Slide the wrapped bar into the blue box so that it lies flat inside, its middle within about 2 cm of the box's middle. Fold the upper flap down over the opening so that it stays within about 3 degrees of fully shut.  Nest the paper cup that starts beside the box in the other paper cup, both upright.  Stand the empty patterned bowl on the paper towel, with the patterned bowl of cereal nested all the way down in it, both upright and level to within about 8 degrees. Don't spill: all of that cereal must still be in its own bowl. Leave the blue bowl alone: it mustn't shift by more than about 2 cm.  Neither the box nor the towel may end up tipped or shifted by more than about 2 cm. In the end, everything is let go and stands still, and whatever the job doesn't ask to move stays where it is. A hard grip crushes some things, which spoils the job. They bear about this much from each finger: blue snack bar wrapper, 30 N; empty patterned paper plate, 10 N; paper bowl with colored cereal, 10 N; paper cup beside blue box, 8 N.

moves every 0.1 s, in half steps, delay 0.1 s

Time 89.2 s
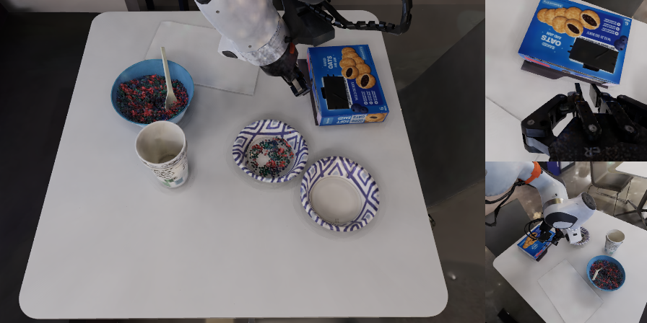C563 R534652371548586517537497407022e525520452

R509460492490450521500
R511464491490448521500
R512468489490448521500
R515470489492446519500
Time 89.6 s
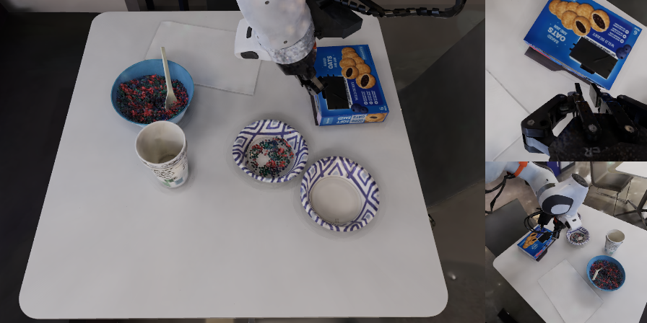C563 R536648368533592522557499418022e531519452

R517474486492446519500
R518478484492446519500
R520484483490446521500
R522490480490446521500
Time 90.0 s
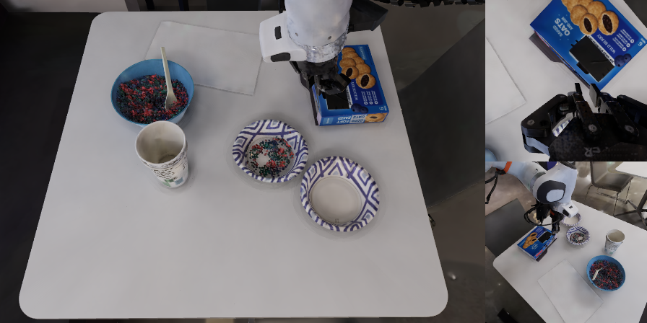C563 R539645365517596523575503434022e536519453

R522496477490446521500
R522500471489446522500
R521502468489446522500
R521504465489446522500
